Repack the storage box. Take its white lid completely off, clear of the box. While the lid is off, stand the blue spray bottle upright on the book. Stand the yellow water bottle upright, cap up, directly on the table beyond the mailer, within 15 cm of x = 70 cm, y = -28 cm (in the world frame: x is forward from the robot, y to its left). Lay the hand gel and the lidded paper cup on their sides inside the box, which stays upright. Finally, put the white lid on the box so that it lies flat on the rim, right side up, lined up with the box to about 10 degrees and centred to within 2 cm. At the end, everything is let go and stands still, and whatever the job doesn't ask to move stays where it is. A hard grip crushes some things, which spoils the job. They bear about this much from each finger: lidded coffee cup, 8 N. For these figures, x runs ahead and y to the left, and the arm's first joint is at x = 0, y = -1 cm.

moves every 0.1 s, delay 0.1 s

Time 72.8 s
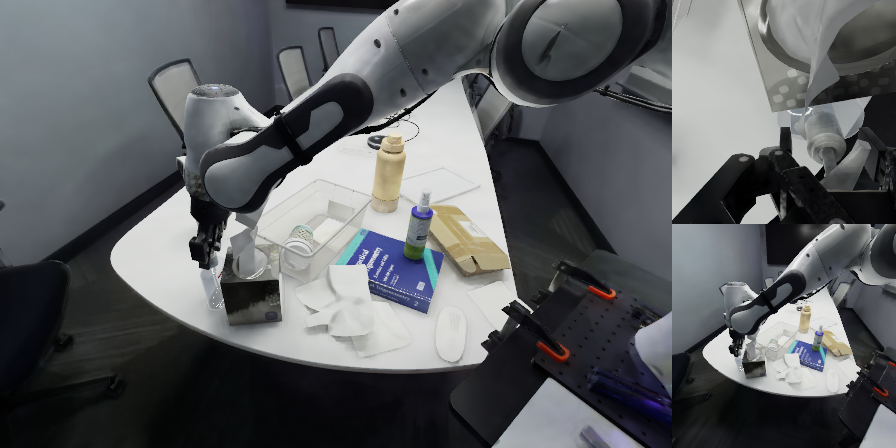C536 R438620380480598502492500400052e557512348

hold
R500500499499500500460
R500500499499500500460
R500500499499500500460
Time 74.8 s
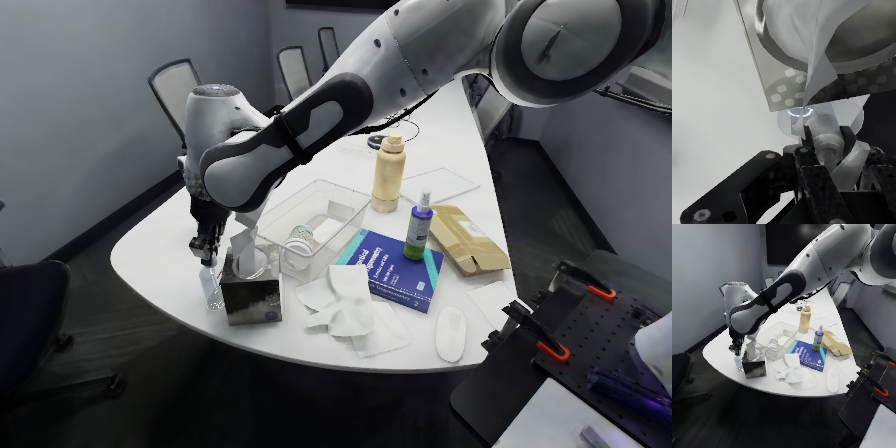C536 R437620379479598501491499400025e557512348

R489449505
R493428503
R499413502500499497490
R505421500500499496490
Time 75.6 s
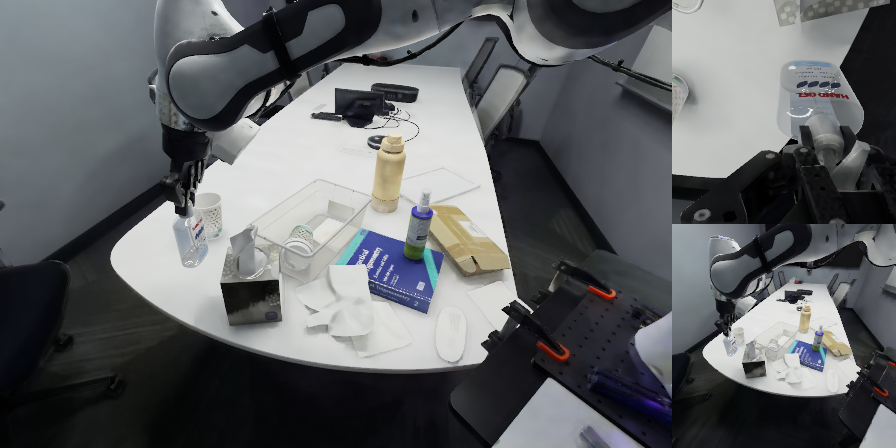C536 R431589381476597501492499400025e559500347

R512499498500500496490
R511497499500500496490
R510495500500500497490
R509494501
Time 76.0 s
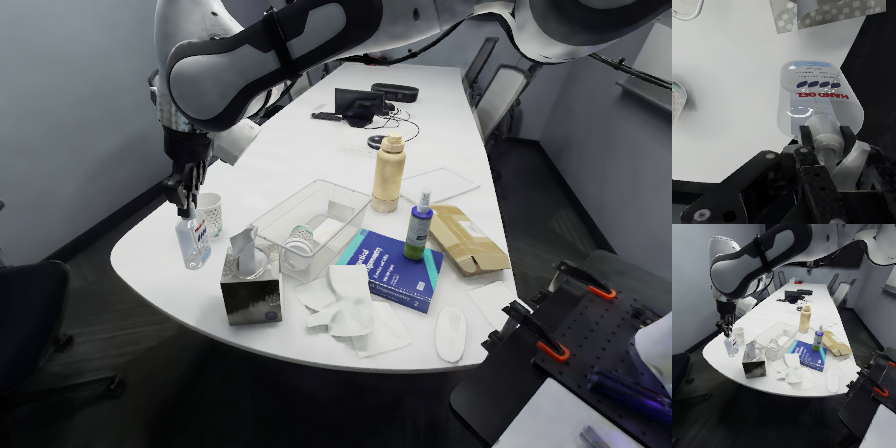C536 R432591380478597501492499400025e559499347

R507494501
R505496500
R502499500
hold
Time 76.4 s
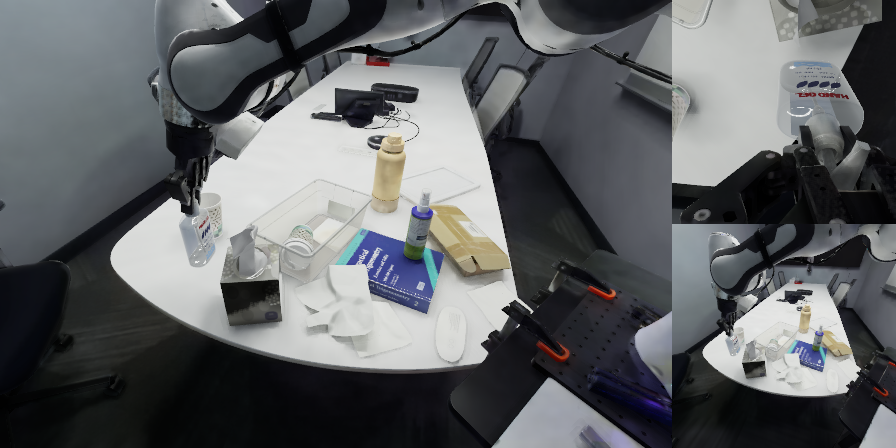C536 R434589380479598501492499400025e560497348

R500502500
R499502501
R498501501
R498500502
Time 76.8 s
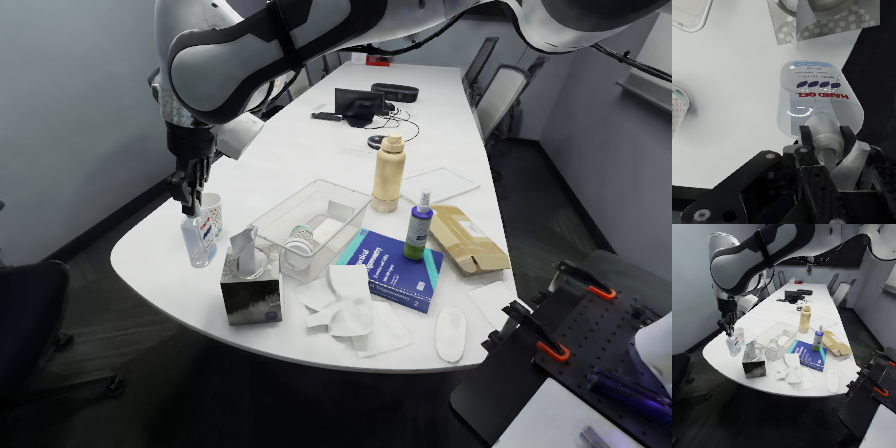C536 R435589380480598501492499400025e560497347

R498500501
R497500501
R497500500
R497500500
R497500500
R497500500
R497500500
R497500501
R498500501
R498500501
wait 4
R501497504
R503492509
R510482521501496499490
R517474532501492498490
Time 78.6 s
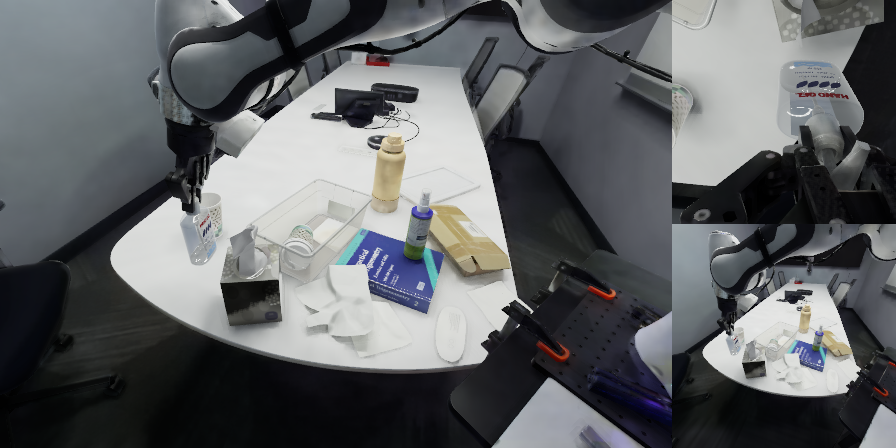C536 R434587382479598502492500400025e561497348

R532475544502477494490
R544478550502463489490
R551484552502453487490
R551488553502448486490
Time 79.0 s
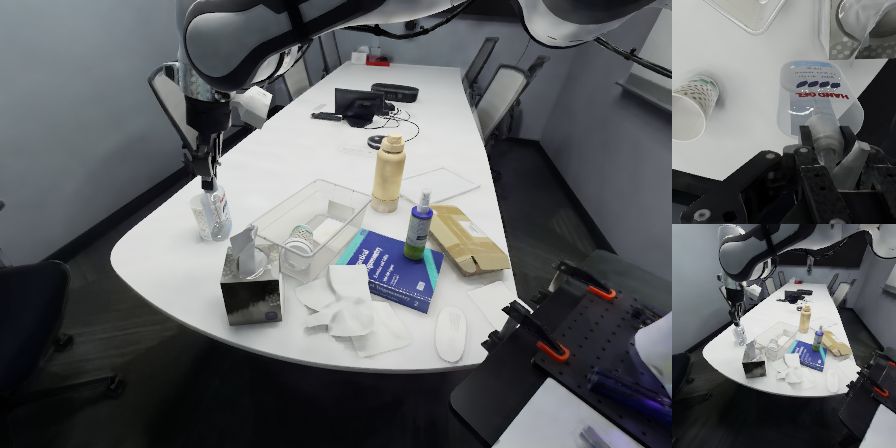C536 R444582397486599500520503402025e563496353

R553493552505446486490
R554499551507445486490
R561506547511446487490
R569510544514447487490
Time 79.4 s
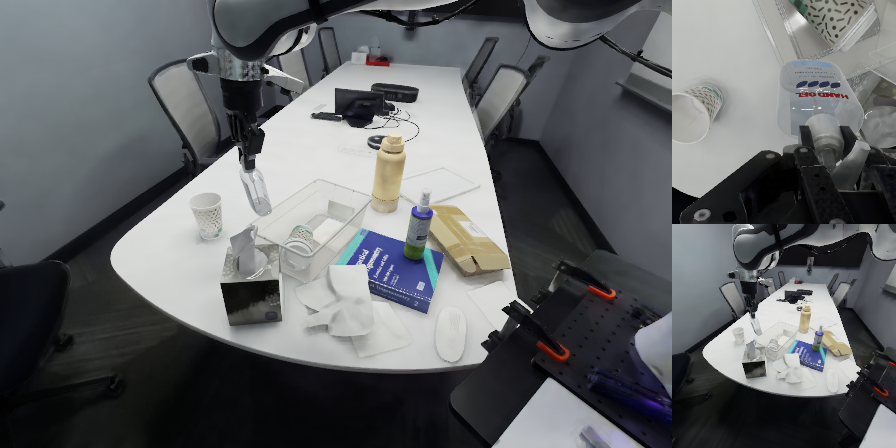C536 R459581415498600503568504427025e568494359

R580511539517447488490
R588509533518447489490
R591510526519449489490
R595516516519451487490
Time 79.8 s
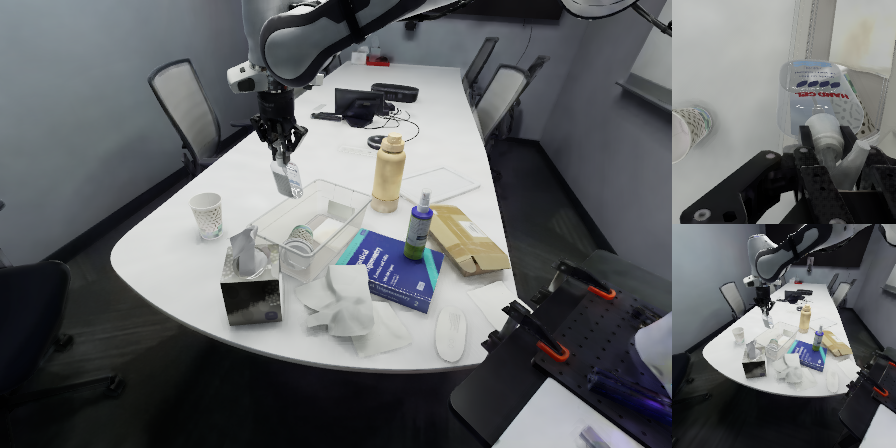C536 R476584433499597523595508469025e576485363

R581536500519462487490
R562548490520472490490
R537554484519483494490
R519556482519490497490
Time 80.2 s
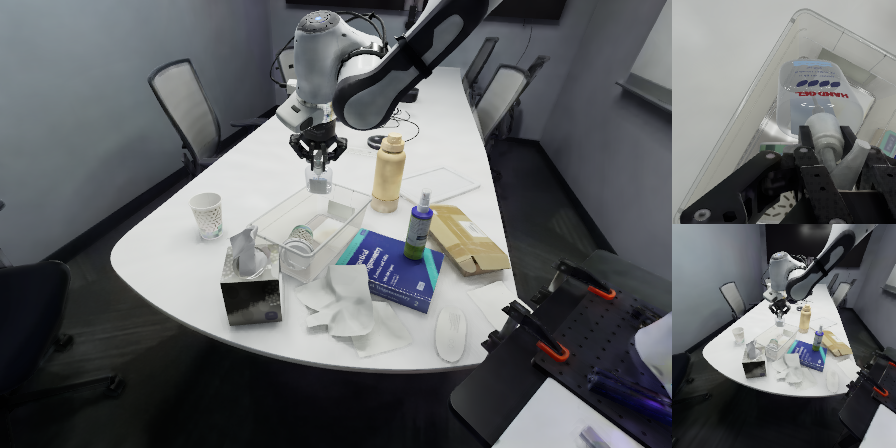C536 R494596438499591541600501499025e582477364

R507553486516495499490
R499552491513497500490
R497548498508497501490
R495544505505497501490
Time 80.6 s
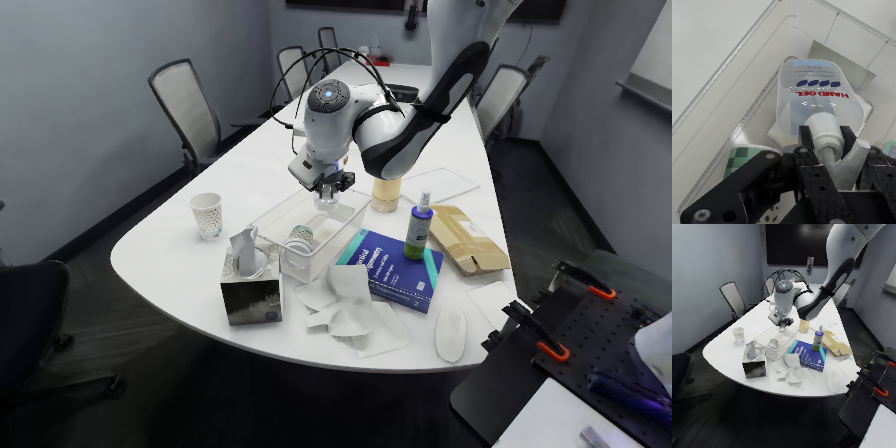C536 R498614434500583555600498503025e575482360

R494537507502497502490
R493532506501498502490
R493528501497498501490
R492525496494498499490
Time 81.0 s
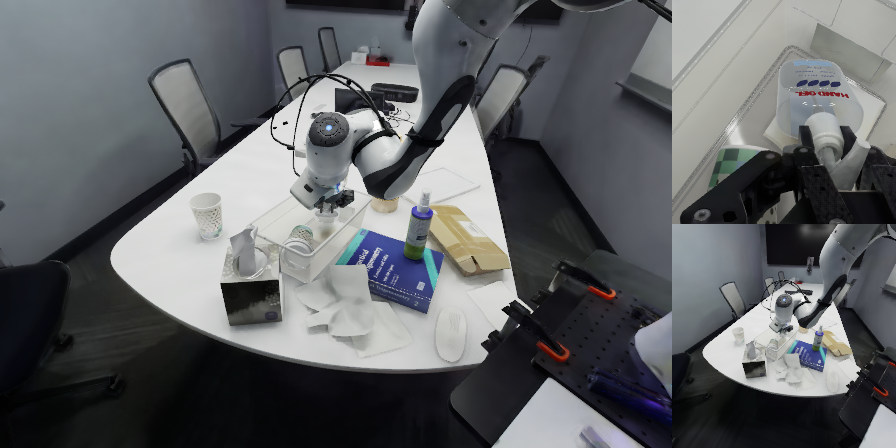C536 R498625436500583556600498503025e571490361

R492524491487498497490
R493524488481498495490
R496528487477499494490
R498535484475499494490
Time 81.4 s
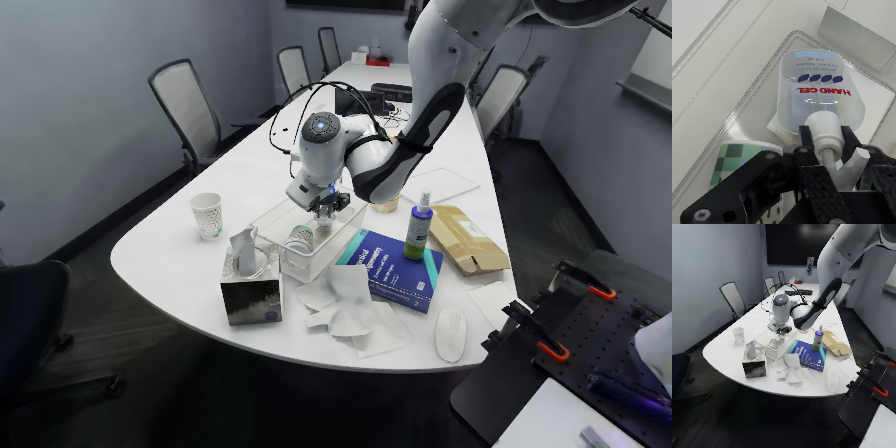C536 R496627436503589546600495503025e573494365

R500542482474500494490
R502548481473500493490
R504547484477500494490
R503542487481500495490
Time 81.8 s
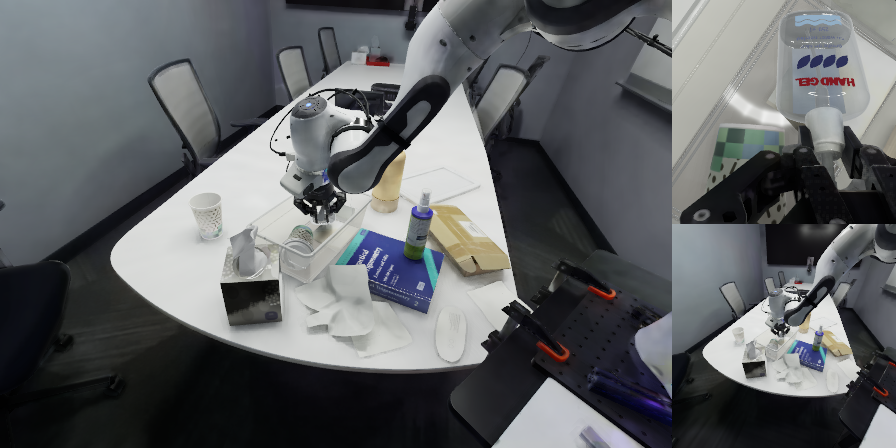C536 R496633433510596526599489504025e576501371

R502530492487500497490
R499517494491499499490
R498508495494499499515
R498504494495499499515
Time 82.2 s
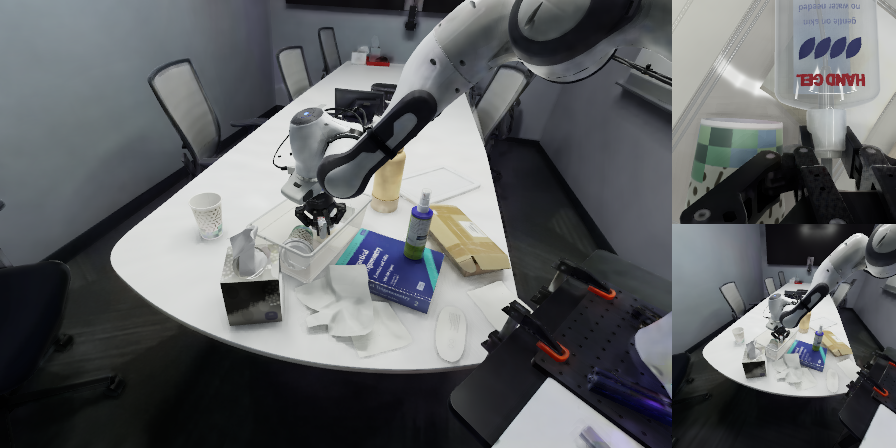C536 R497640432511598518599488504025e576509374

R499502494496499499515
R499501494496499500507
R500500495497499500500
R501500498
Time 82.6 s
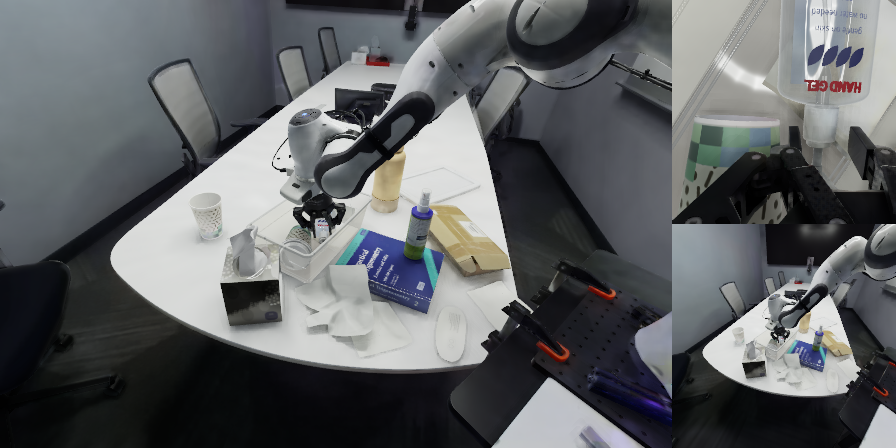C536 R497641431512598515599487505040e576511374

R501499499
hold
hold
hold
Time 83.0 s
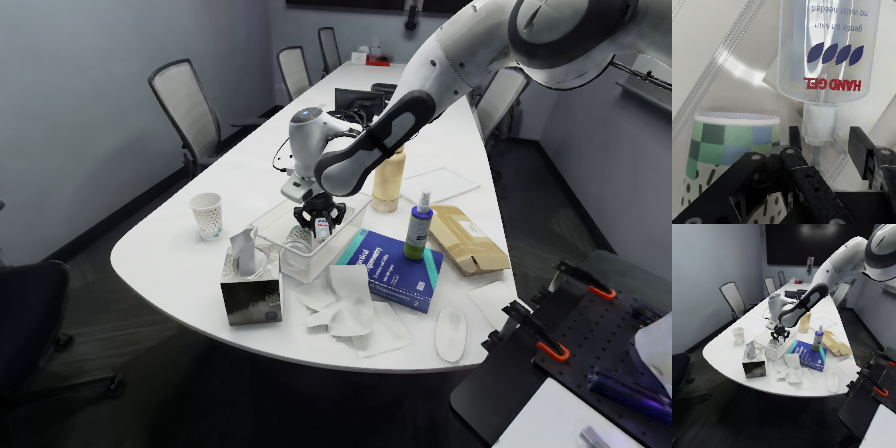C536 R497641431512598514599488505040e577510375

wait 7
R500492500
R500484500
R500464500
R501444499
R505429499
R510421498
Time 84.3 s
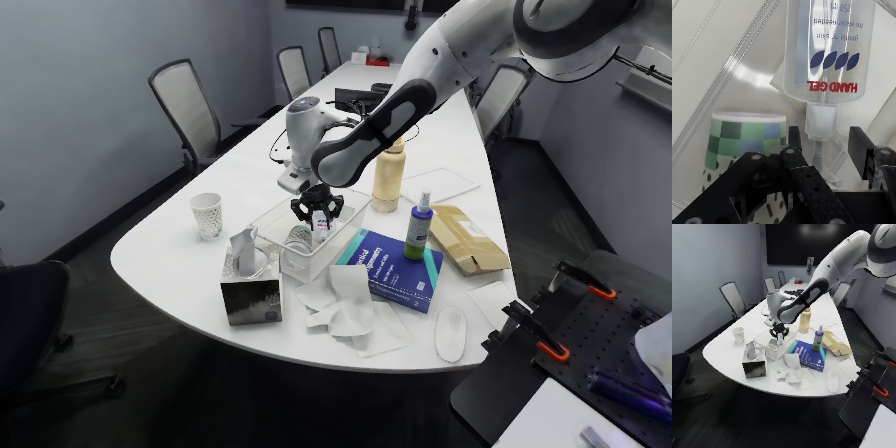C536 R494630432511598515599488505040e578504374

R527422508499505501500
R541427518499509502500
R558432531499514504500
R568436539500518505500
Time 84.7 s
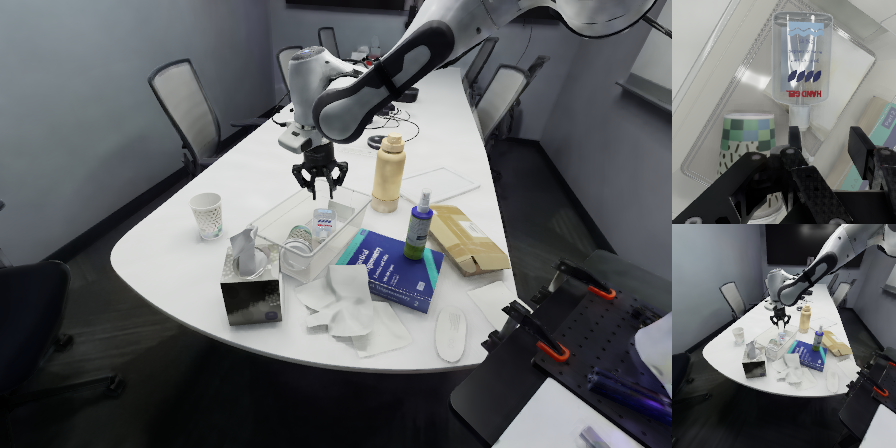C536 R500608439510598514600491497040e585489374

R572438541500520506500
R570439541500520507500
R568444540501521508500
R566448540501521508500
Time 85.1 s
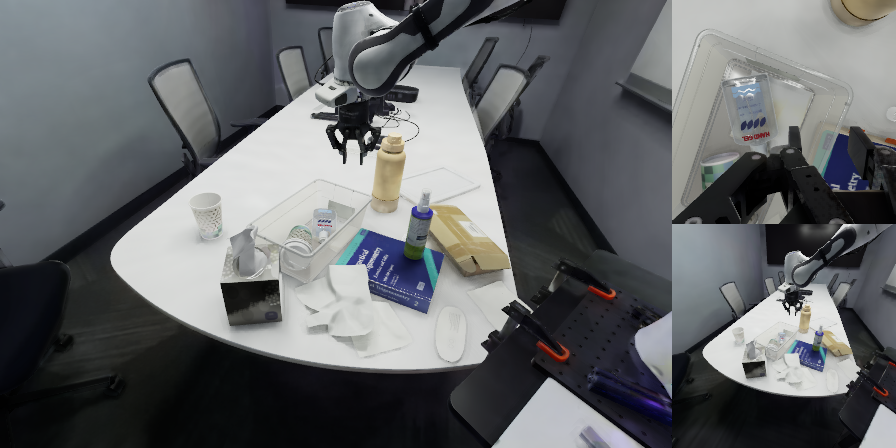C536 R520590455507599512597496477040e598477376

R568460541501521509509
R570470543502522509509
R574483546502523509506
R577493548502523509500
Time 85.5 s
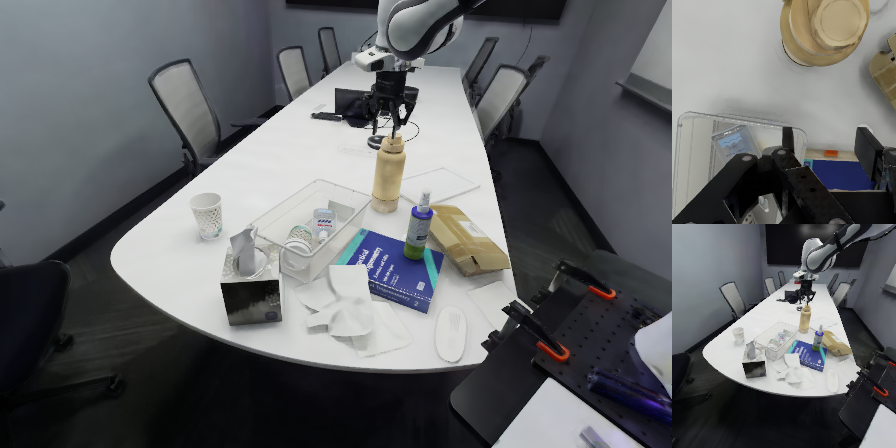C536 R542580470502599511590503456049e610471376

R578501550503524509500
R577505551503524509500
R574512549503522509500
R570520548503520508500
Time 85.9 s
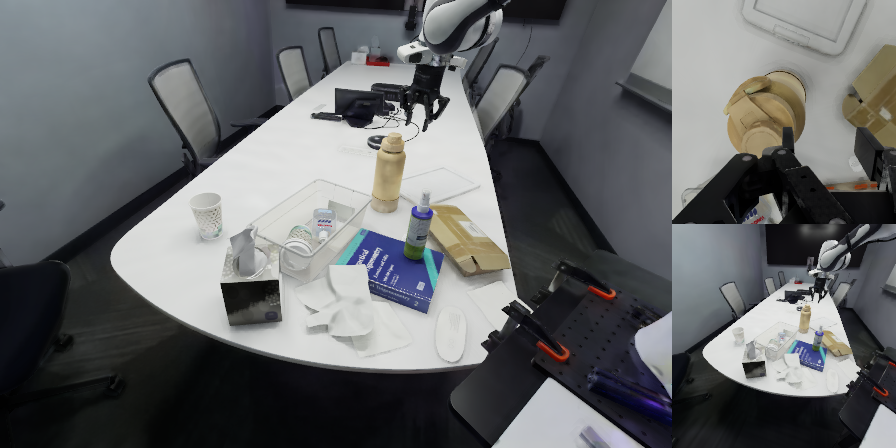C536 R567580485497599512577510437049e620471379

R566532546503517507500
R563541545503515507500
R560550543503512506500
R559555542503510505500
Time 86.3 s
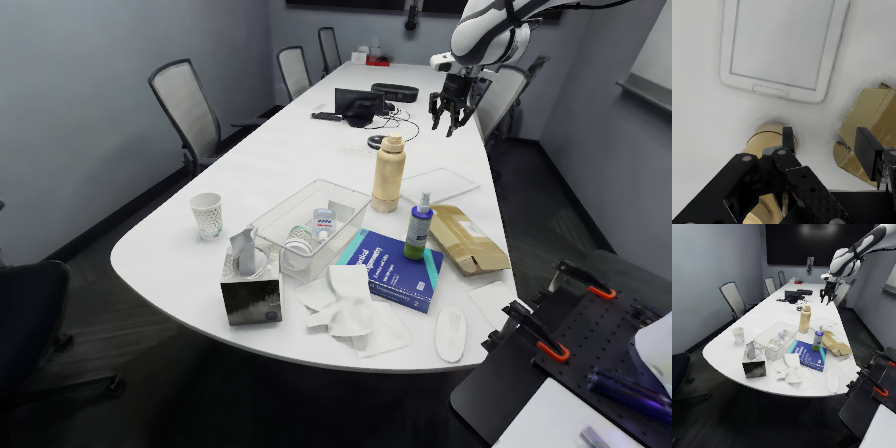C536 R589591495494599513564514425049e628478384

R559558542503509505500
R560558543503508505500
R559557543504508504500
R559556544504508504500
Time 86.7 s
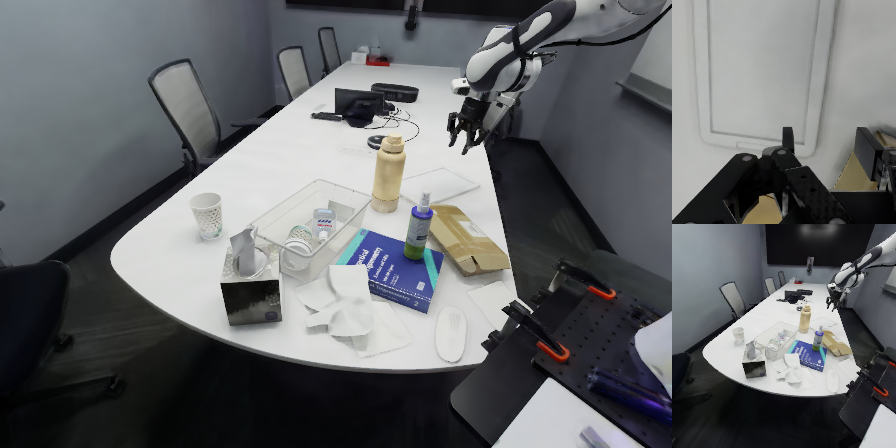C536 R608608504492599513557515419049e634491390

R551549540504507504500
R544543537504506503500
R531531530504504502500
R521521524503503501500
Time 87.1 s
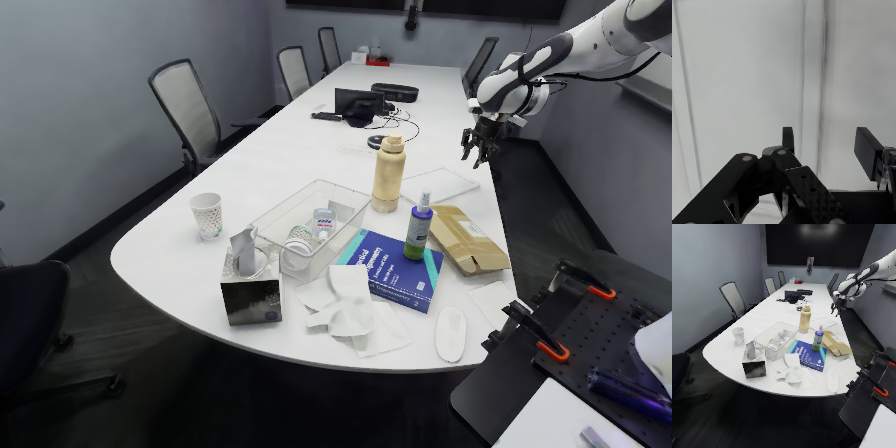C536 R622622511490598515551518416049e639505394

R511511518502502501500
R506504513
R503500509
R501499506
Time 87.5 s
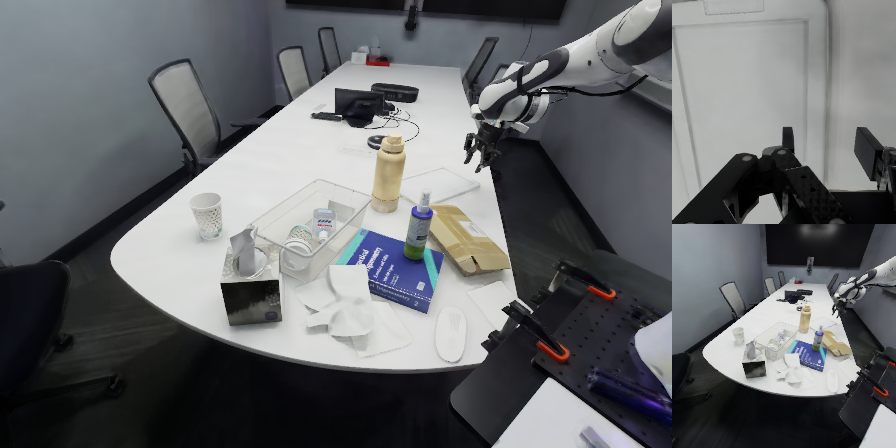C536 R625624515490598517549520415049e639512395

R501500505
R501501503
R502502502
R502502500
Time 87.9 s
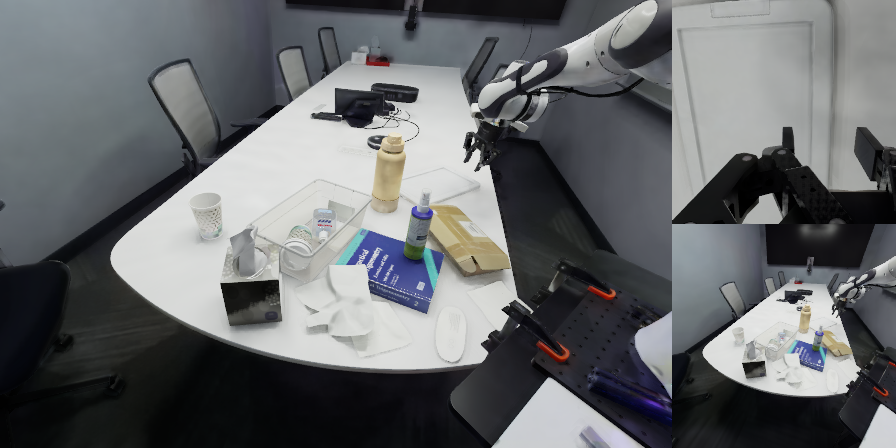C536 R625624516489598517549520415049e639514395

hold
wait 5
R495505496
R488512493500499499500
R475526486500498499500
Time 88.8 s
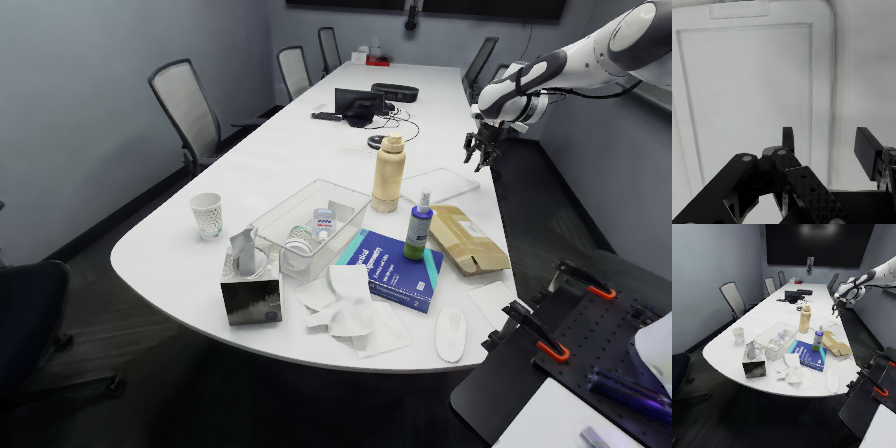C536 R625625515489598517550520415049e638515395

R465538481501498499500
R464545481502498500500
R468547483
R481542490
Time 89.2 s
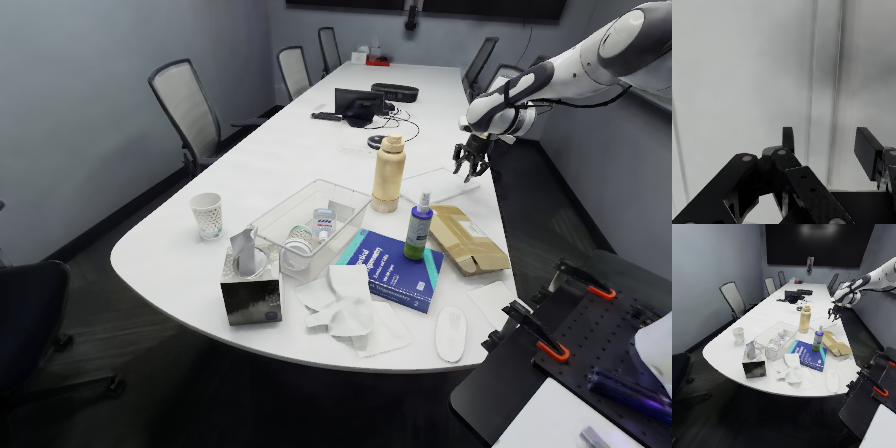C536 R614637510488598515553519417049e635518396

R492536496
R499527502502502499500
R502520506503502499500
R501514508503502499500
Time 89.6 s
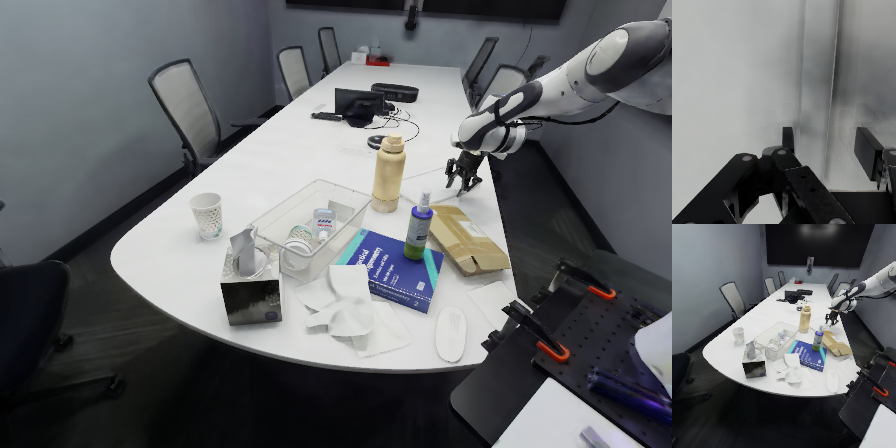C536 R612647507488598514553518417049e634524396

R500510508503501499500
R499508507503501499500
R499508506503501499500
R499508506
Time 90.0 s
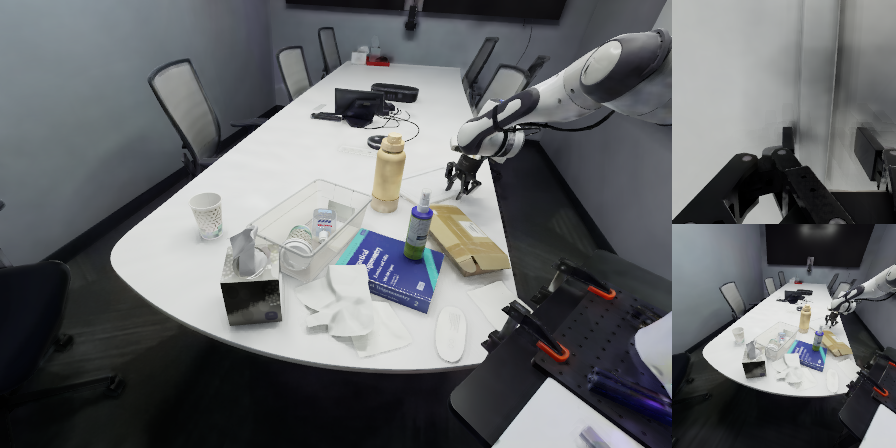C536 R612649507488598515552519417049e633527395

R499508505
R499507505
R499507504
R500507503
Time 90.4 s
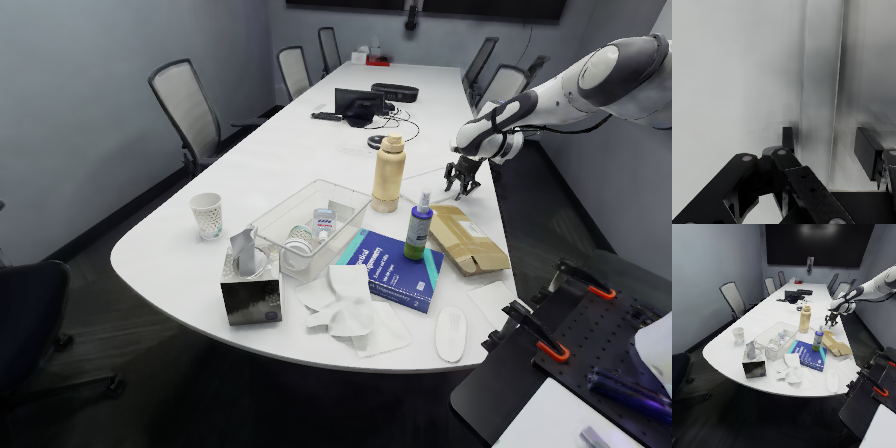C536 R612650508488598516552520417049e633528395

R500507503
R500507502
R500507502
R500507501
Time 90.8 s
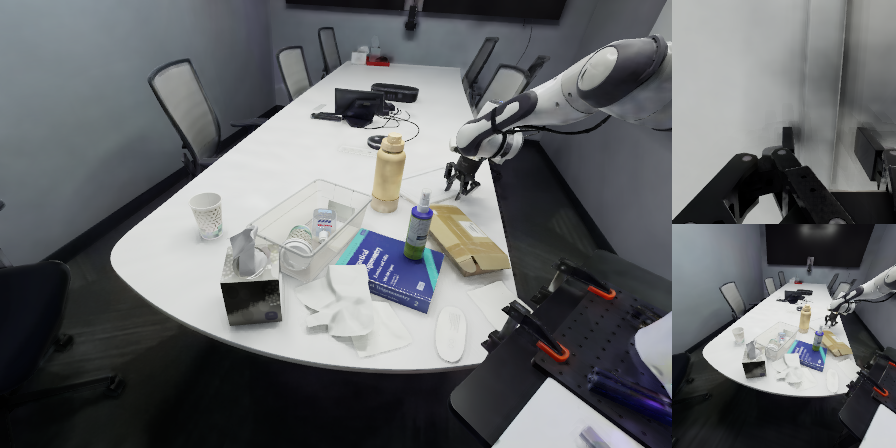C536 R612650508488598516552520417049e633529395

R500507501
R500507501
R500507501
R500507501
R500507500
R500507500
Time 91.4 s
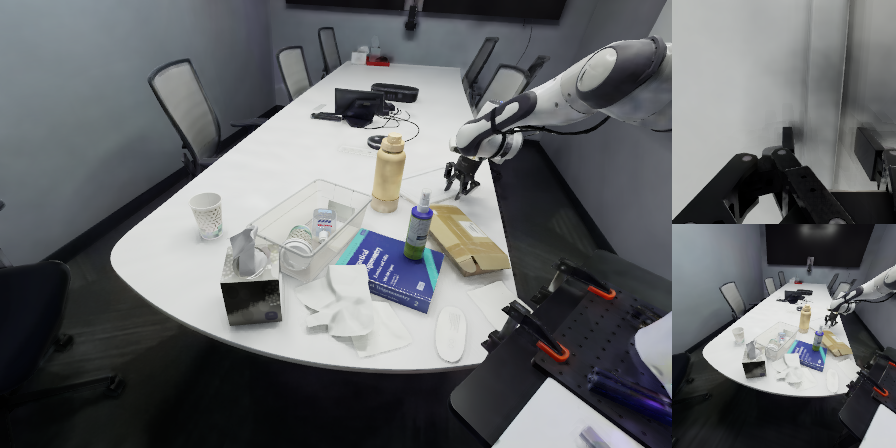C536 R612650509488598516552520417049e633529395

R500507499
R500507499
R501507499501500499460
R501507499501500499460
R500507499501500499460
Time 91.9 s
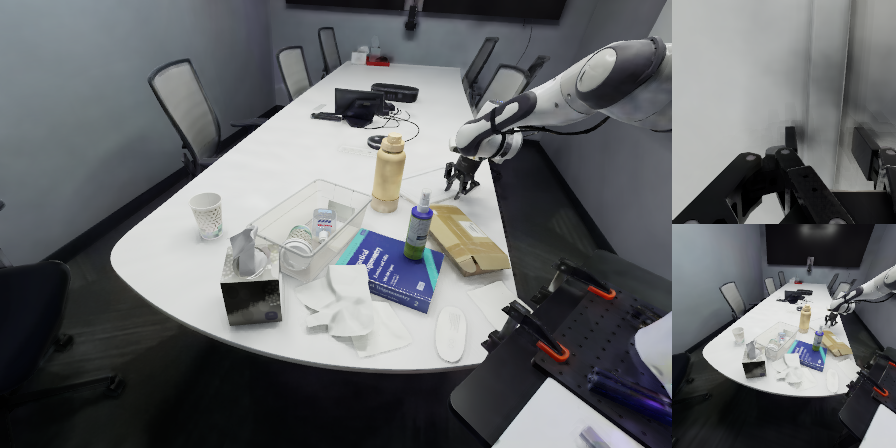C536 R612649509489598517553520417035e632529395

R500506498501501499465
R500500500500500500500
hold
hold
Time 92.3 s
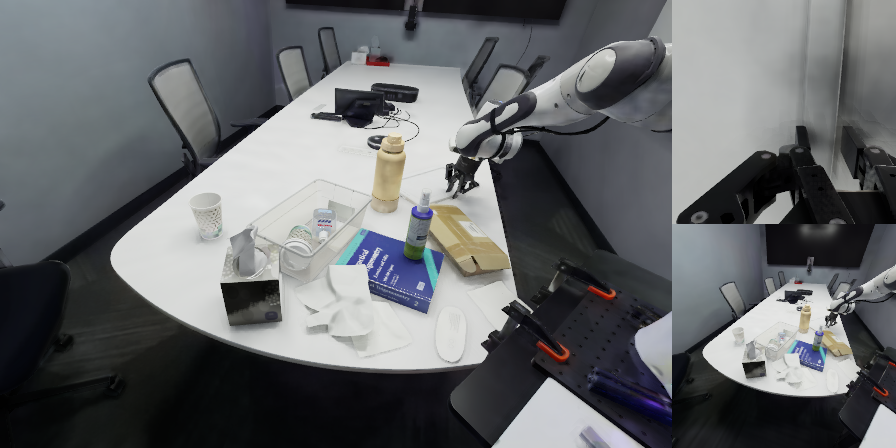C536 R612650509489598517553520417030e632529395

R500500500500500500514
R500501500500500500471
R500502500500500500471
R500500500500500500468
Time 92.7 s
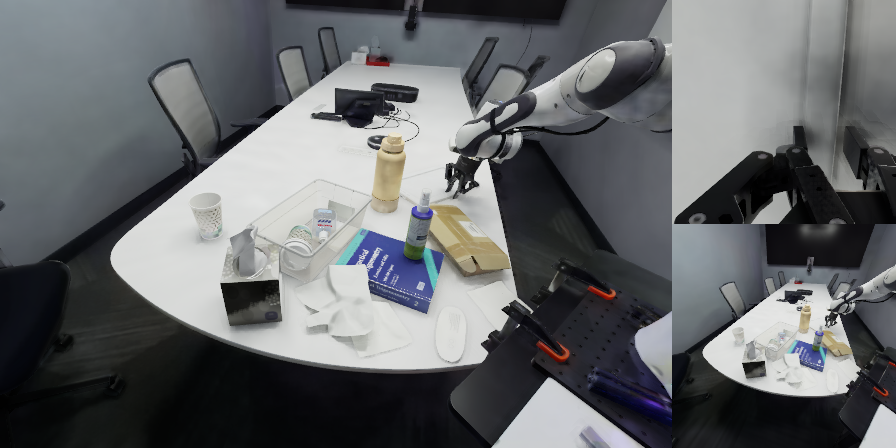C536 R612649509489598517553521417030e632530395

R500500500500500500471
R500500500500500500471
R500500500500500500471
R500501500
R500502500
R500502500
R500502499
R500502499
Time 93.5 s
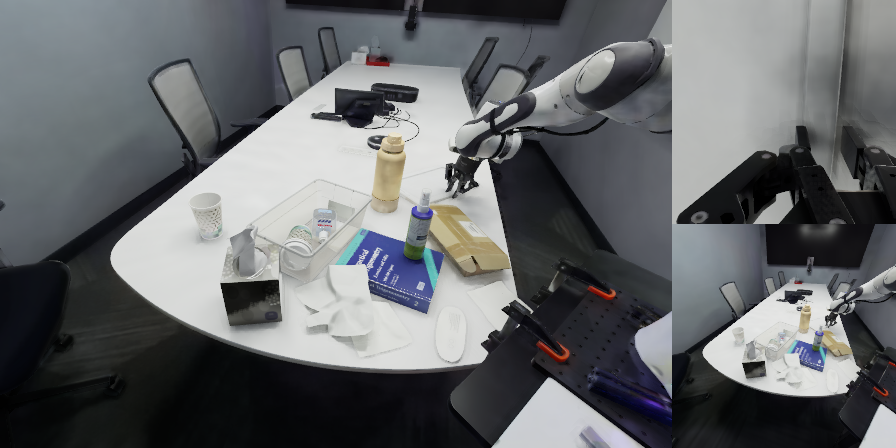C536 R612649510489598518553521418029e632529395

R500502499
R500498498
R500493498
R500483497
R500474496
R500470495
R501467494
R502471494
R503476494
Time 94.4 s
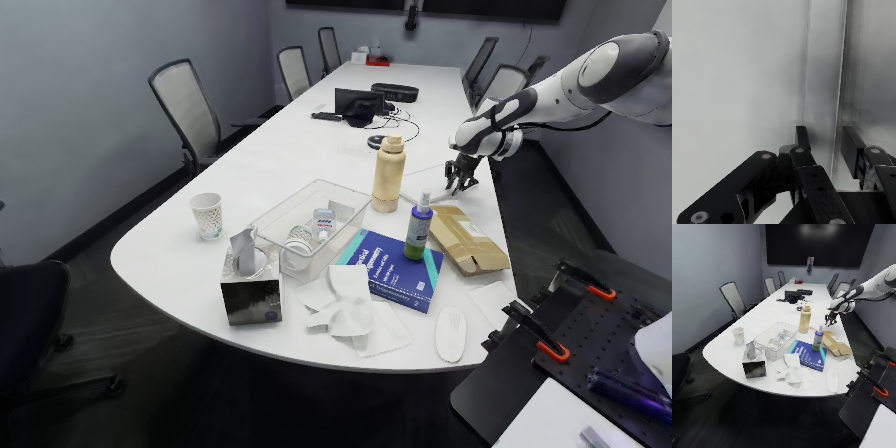C536 R611646510489598518553522418029e632526396

R503481493
R503484494
R502484495
R502484496
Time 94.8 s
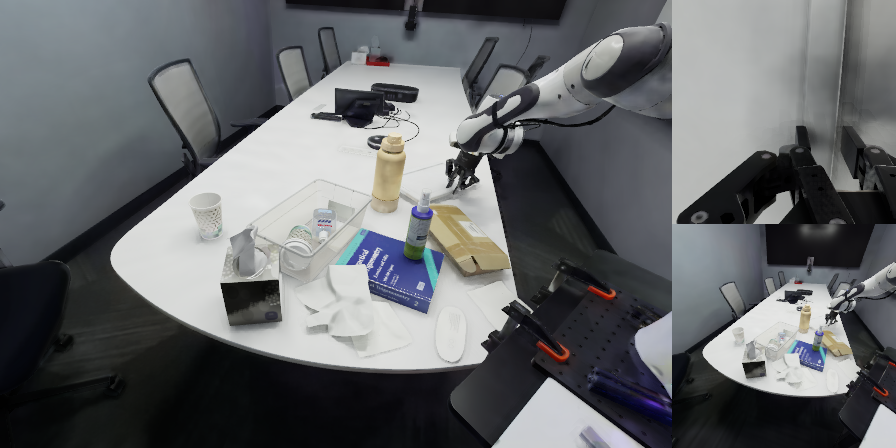C536 R611645510489598518553521418029e633523396

R502485495
R500489494
R498496492
R497502492
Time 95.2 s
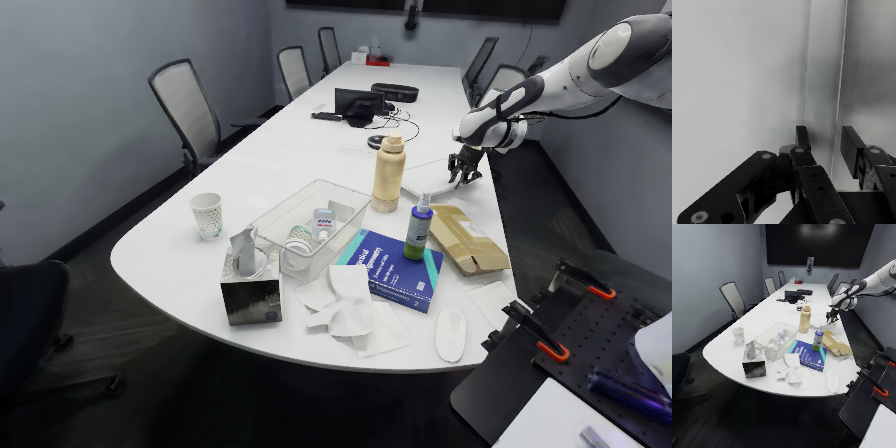C536 R612640510489598518552521417029e634520396

R497505495
R498505498
R499503502
R500501504
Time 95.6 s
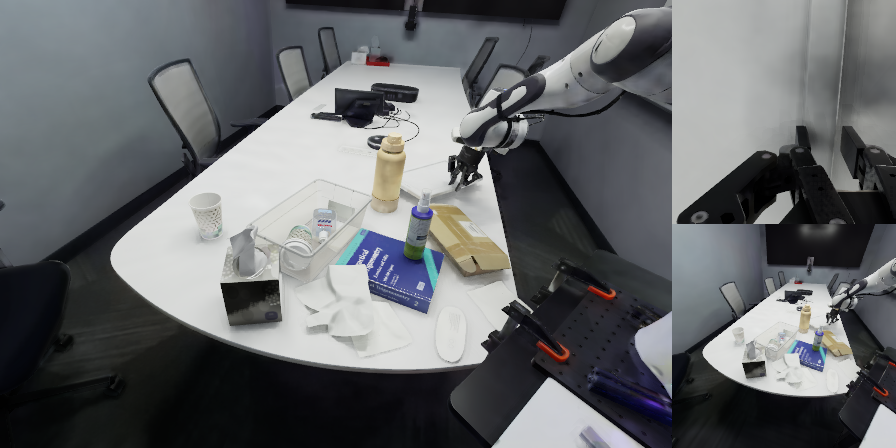C536 R612641507489598517553520417029e634518396

R500500504
R500500504
R500500504
R499501503
R499501503
R499501502
R499502502
R499502501
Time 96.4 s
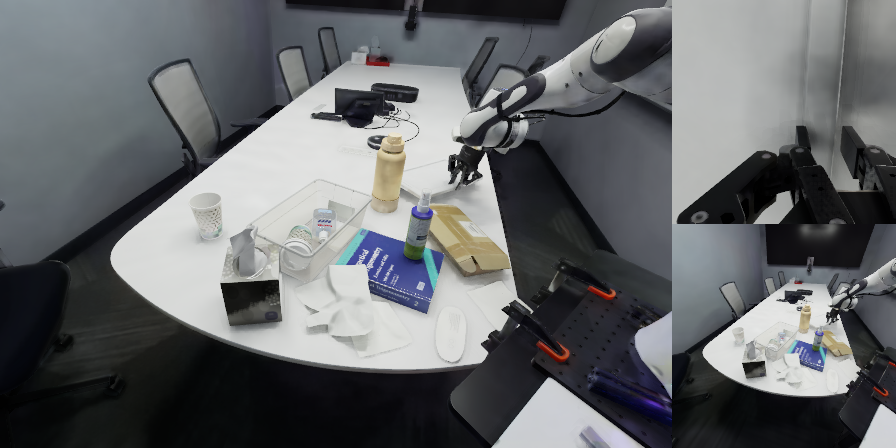C536 R612640508489598517553521417029e634518396

R500503501
R500502500
hold
hold
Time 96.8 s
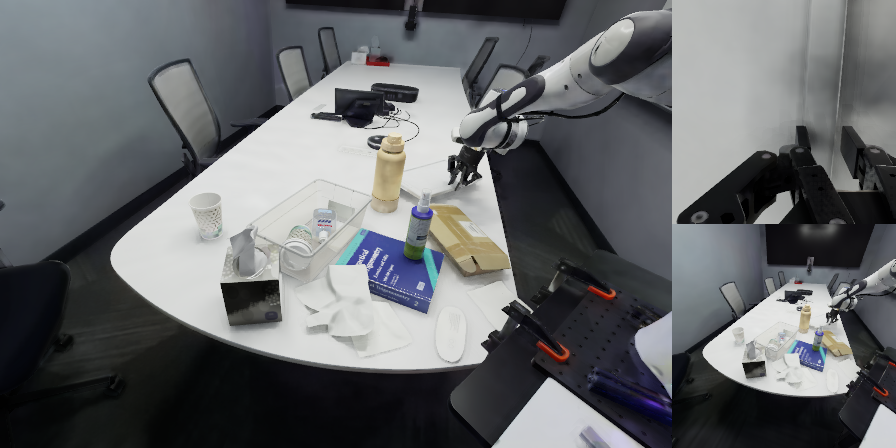C536 R612641508489598518552521417029e634519396

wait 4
R501490499
R502480499
R505454498499498500490
R507431495
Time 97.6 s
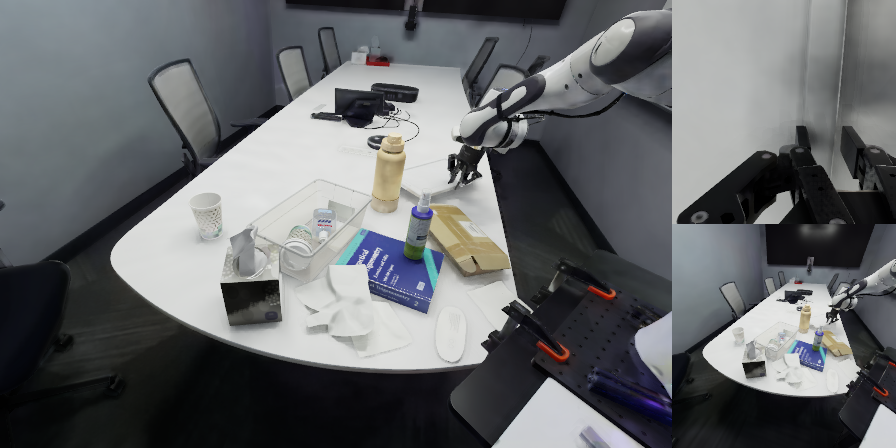C536 R612638510488597519552522418029e635516395

R509412490498496499490
R511402484497495499490
R511400479496495499490
R511403475496495499490
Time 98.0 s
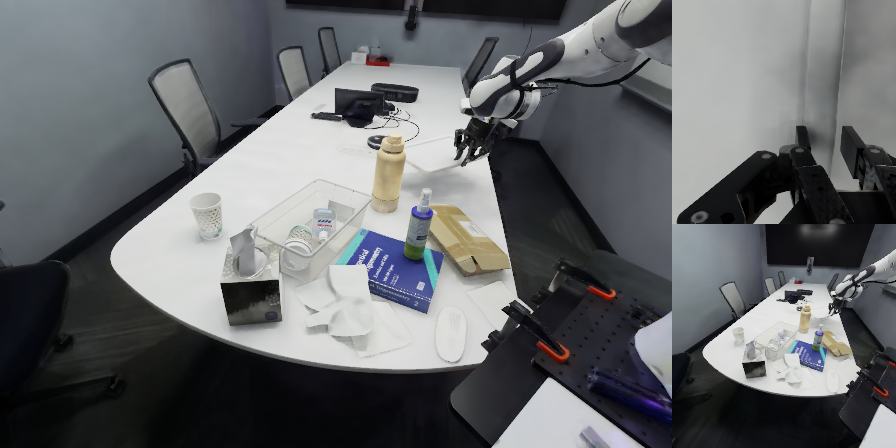C536 R614612514487597520554524419029e638501393

R508409472496495499490
R504414470496495499490
R488431460496495500490
R473446452497494501490
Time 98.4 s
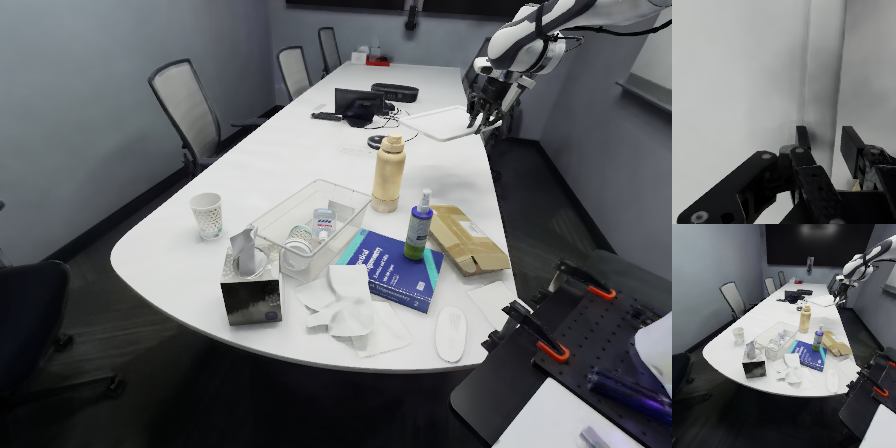C536 R616585512488597519558523421029e639484387

R451469438497492502490
R438486428496491502490
R430495422497491502490
R428498422499492502490
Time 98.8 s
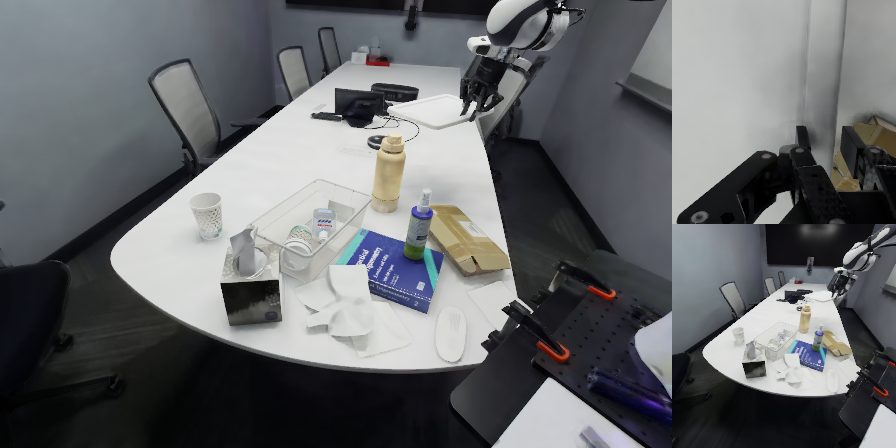C536 R598577497485598516565521427029e636471380

R429498422500494501490
R432497423500495501490
R434495424500495501490
R435494426500495501490
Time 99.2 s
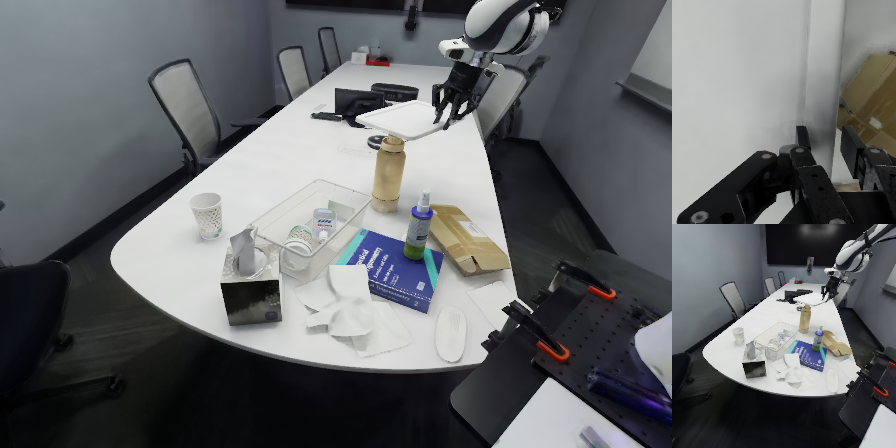C536 R572578478483598513572522434029e630463373

R436494428501495502490
R436495430501495502490
R437495432501495502490
R437496434501495501490
